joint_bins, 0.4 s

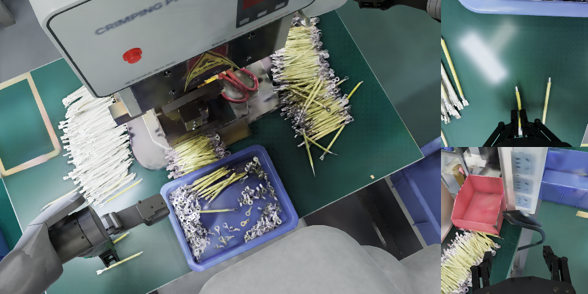R joints -2 32 31 -96 -2 40 63, 474 -431 144, 77 32 -56, 38 -93 0, 72. L joints -100 55 132 -125 -48 56 -23, 269 213 16, 0 0 -100, -100 -5 0, 4. Camera 129 47 1061, 20 -10 -98, -45 -90 0

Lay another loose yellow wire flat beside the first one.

128 128 128 128 128 128 128 255 131 126 129 129 130 126 129 65
